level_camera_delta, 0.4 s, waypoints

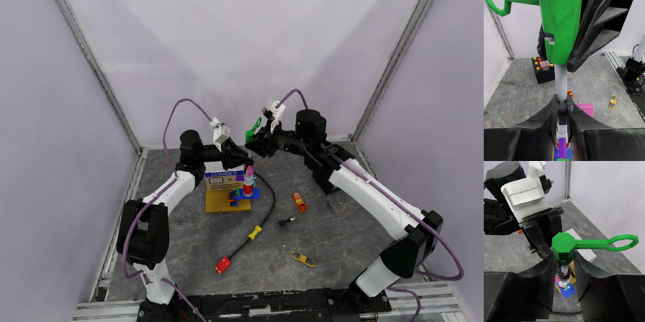R 21 495 510, -87 14 48, 48 -2 88, 24. L 16 572 513, 100 -7 3, 3 0 -100, 12. Camera 893, -1 76 66, 100 2 0

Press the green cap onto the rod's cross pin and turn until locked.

R501506500499498502476 L500500500500500500488
